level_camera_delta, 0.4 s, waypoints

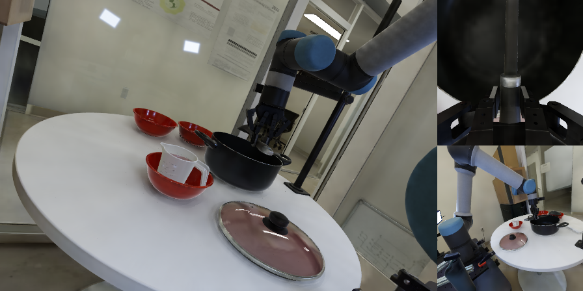R 183 125 746, 12 99 -3, 99 -12 11, 24. Camera 280, 10 24 97, 92 -39 0

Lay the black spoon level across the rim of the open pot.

R497520501500500500476
